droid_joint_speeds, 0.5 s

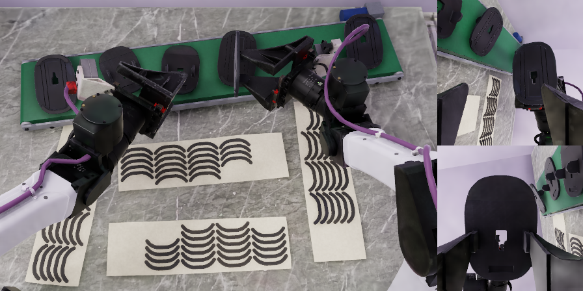R joints 14 110 57 44 -34 92, 452 -64 185, 66 74 -12, -16 -1 -99, 64. L joints -29 86 43 26 -8 -77, 396 76 183, 90 -33 -28, 16 -35 92, 85. Camera 2 -5 863, 39 -1 -92, 3 -100 2

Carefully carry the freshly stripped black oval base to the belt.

[0.00, 0.00, 0.00, 0.00, 0.00, 0.00, 0.43, -0.19, 0.17, -0.01, 0.29, -0.11, -0.32, 0.00]
